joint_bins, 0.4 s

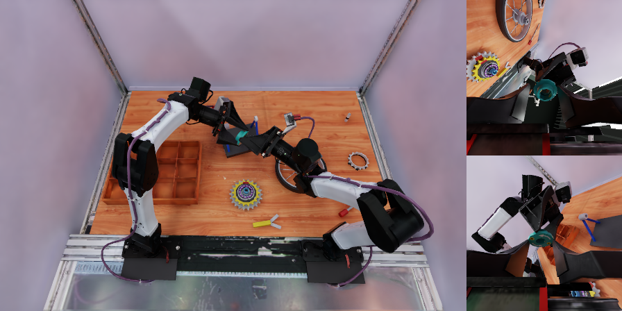R joints 33 79 31 56 -20 56, 291 -13 246, 60 79 13, 53 -27 -81, 54. L joints -21 110 94 -46 65 -49, 313 5 238, -15 -92 -36, 27 -39 88, 65. Camera -181 8 936, 51 3 -86, 2 -100 -2

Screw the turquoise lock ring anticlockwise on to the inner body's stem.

129 127 128 128 129 128 38 135 132 141 100 131 149 185
